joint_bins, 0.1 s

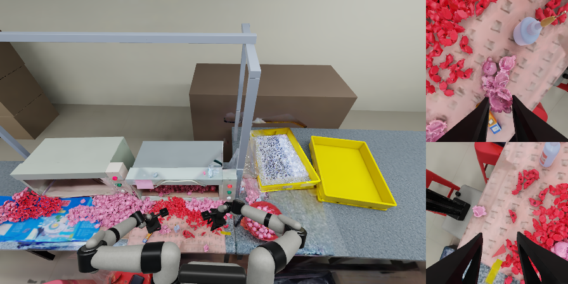R joints -48 39 -70 -108 10 21 -64, 320 30 120, -37 47 -80, 88 44 -15, 43. L joints -49 84 -75 -106 33 24 -35, 317 340 82, 8 -26 -96, -82 -56 8, 28. Camera -105 -12 1255, 69 4 -72, 4 -100 -1

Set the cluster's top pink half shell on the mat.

139 141 139 130 155 118 123 126 122 140 125 119 129 115 126 65
